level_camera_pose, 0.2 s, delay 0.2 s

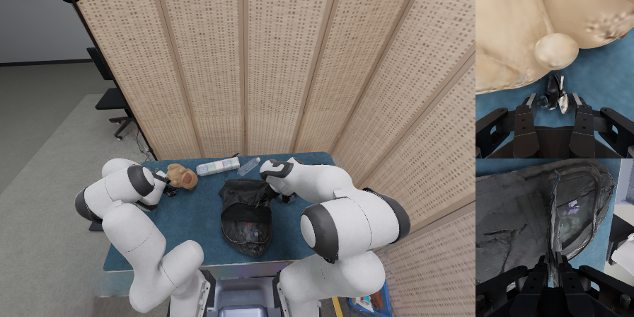R 81 938 456, -52 82 -23, -18 -37 -91, 6. L -461 1070 628, 27 92 29, 73 0 -68, 41. Camera 1091, -3 77 64, 100 3 0
R520735364448582477482463409006 L385768407527592529573500432041

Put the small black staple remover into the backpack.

R520735364448582477482463409000 L382758404527592529573500432001
